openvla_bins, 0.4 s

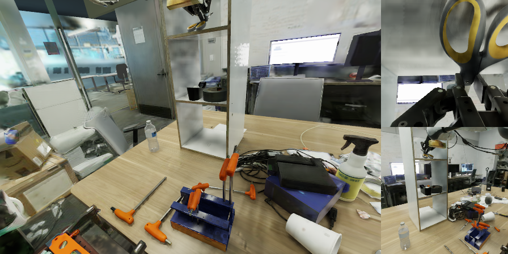R 61 -491 702, 45 24 86, -85 -18 49, 21. Camera 534, -9 -90 -43

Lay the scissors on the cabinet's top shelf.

132 140 138 119 126 133 0
